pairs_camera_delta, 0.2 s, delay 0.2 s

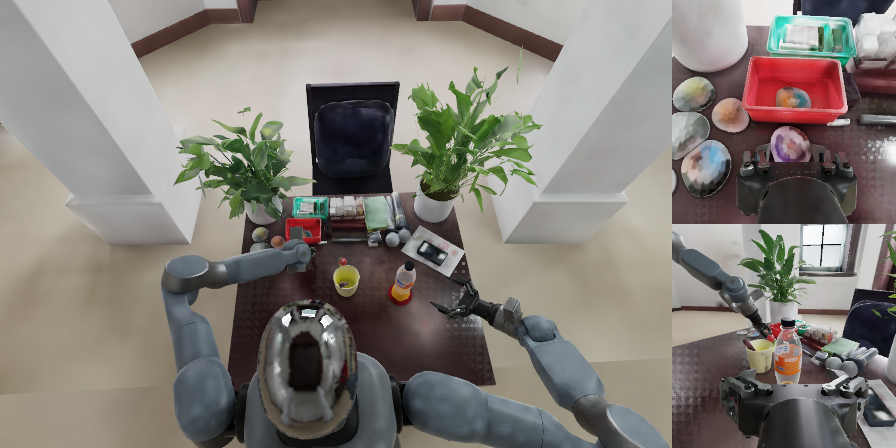R 324 208 1167, -74 -29 61, 61 -67 43, 102. L -131 112 1465, -1 6 100, 100 -5 1, 61. Camera 1299, -2 -55 -84

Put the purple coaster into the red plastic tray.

R: position x=+0 y=+0 z=+0 grip=+1 | L: position x=+2 y=-12 z=-51 rotation rx=+0.0 ry=+0.2 rz=+0.2 grip=-15
